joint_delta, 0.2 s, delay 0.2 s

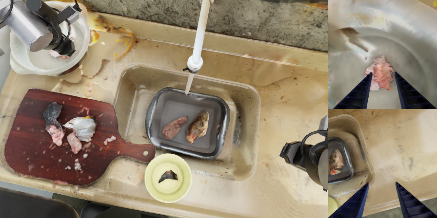R joints -60 -119 57 -101 -110 69 -71, 316 -504 280, 24 -7 -97, -25 -97 1, 57. L joints -84 50 -72 -62 76 69 82, 568 230 148, 34 3 -94, -45 -87 -20, 48. Camera 198 -178 962, 26 4 -97, 20 -98 1

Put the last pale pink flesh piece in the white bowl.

R500500500500500500500501 L459573520379527577437501
